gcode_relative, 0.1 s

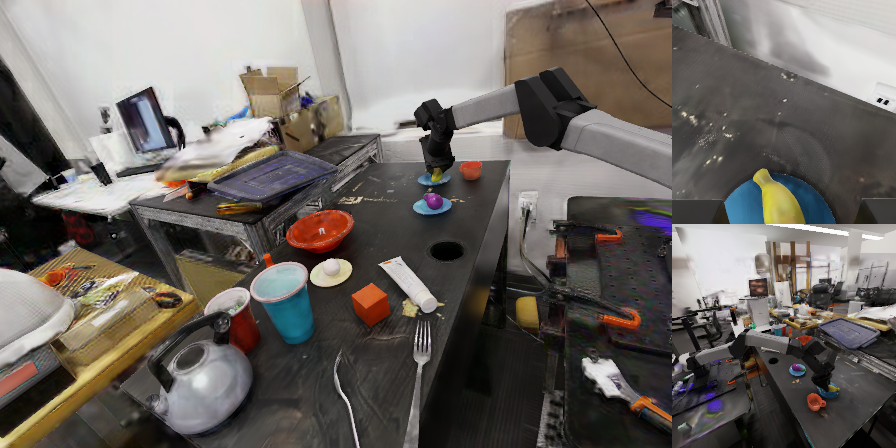R 537 -401 26, 37 -66 -65, -88 -48 -1, 24. Camera 229 544 439, 55 -69 -47, -83 -51 -22

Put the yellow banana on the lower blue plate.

G91 G1 X-0.2 Y0.5 Z-0.4 A0.0 B0.0 C0.0 S0.0
